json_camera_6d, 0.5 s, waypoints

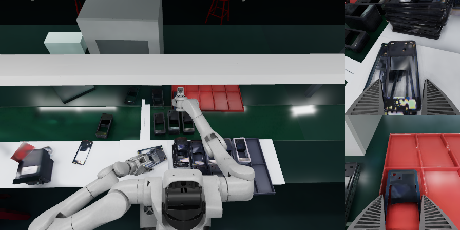R 49 -111 1553, -2 -13 99, 100 0 2, 76. L -150 291 1285, 35 9 93, 45 86 -25, 90. Camera 1279, 1 -53 -85
{"right": {"position": [0.049, -0.111, 1.553], "rotation": [0.005, -0.991, -0.131, 1.000, 0.003, 0.016], "gripper": 0.076}, "left": {"position": [-0.150, 0.291, 1.285], "rotation": [0.820, -0.509, -0.260, 0.451, 0.856, -0.253], "gripper": 0.090}}

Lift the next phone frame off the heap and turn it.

{"right": {"position": [0.049, -0.110, 1.553], "rotation": [0.001, -0.991, -0.130, 1.000, 0.000, 0.013], "gripper": 0.091}, "left": {"position": [-0.150, 0.291, 1.286], "rotation": [0.822, -0.505, -0.264, 0.446, 0.858, -0.254], "gripper": 0.064}}
